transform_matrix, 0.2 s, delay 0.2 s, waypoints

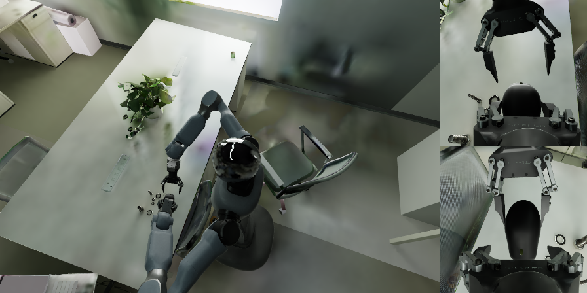R 385 35 166, -2 59 -80, 97 22 13, 91. L 381 85 166, 30 -52 -80, -95 -11 -28, 66. Camera -28 362 1448, 15 -49 -86, -96 -29 0
right matrix: -0.251 0.968 -0.025 0.385 0.775 0.216 0.594 0.035 0.580 0.130 -0.804 0.166; gripper: 0.091
left matrix: -0.060 -0.953 0.297 0.381 -0.849 -0.108 -0.517 0.085 0.524 -0.283 -0.803 0.166; gripper: 0.066

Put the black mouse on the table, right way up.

right matrix: -0.257 0.966 -0.012 0.387 0.779 0.215 0.589 0.021 0.572 0.142 -0.808 0.188; gripper: 0.098
left matrix: -0.056 -0.952 0.300 0.383 -0.850 -0.112 -0.515 0.113 0.524 -0.283 -0.803 0.165; gripper: 0.025
